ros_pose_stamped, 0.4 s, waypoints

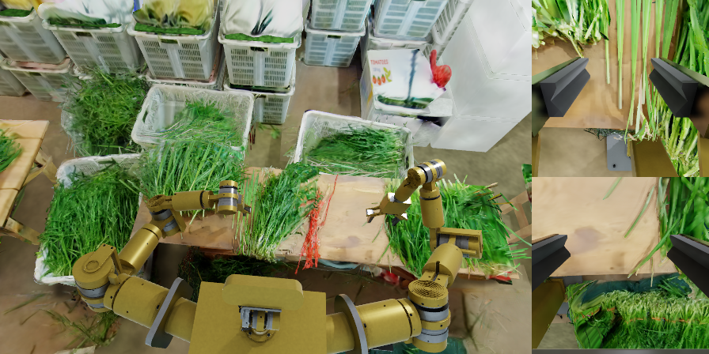R 424 -475 166, -3 -2 -100, -4 -100 2, 91. L 438 144 108, 17 0 -99, 0 -100 0, 61. Camera -128 2 1420, 50 2 -86, 8 -100 3
right_pose: {position: {x: 0.4239, y: -0.4752, z: 0.1662}, orientation: {x: 1.000, y: -0.018, z: -0.012, w: 0.011}}
right_gripper: {position: 0.0906}
left_pose: {position: {x: 0.4377, y: 0.1443, z: 0.1075}, orientation: {x: 0.997, y: 0.002, z: 0.083, w: 0.000}}
left_gripper: {position: 0.0606}

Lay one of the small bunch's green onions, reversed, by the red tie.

right_pose: {position: {x: 0.4239, y: -0.4752, z: 0.1659}, orientation: {x: 1.000, y: -0.018, z: -0.012, w: 0.011}}
left_pose: {position: {x: 0.3831, y: 0.1430, z: 0.0478}, orientation: {x: 1.000, y: 0.007, z: 0.018, w: 0.002}}
left_gripper: {position: 0.0161}
